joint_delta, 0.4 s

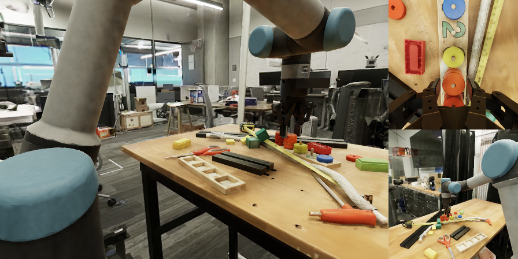R joints -191 -69 91 -112 -90 99, 626 17 66, -1 0 -100, -94 35 1, 43. Camera -15 -306 218, 62 76 -21, 77 -64 -2

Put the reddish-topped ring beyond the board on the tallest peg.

R488496468536498488509
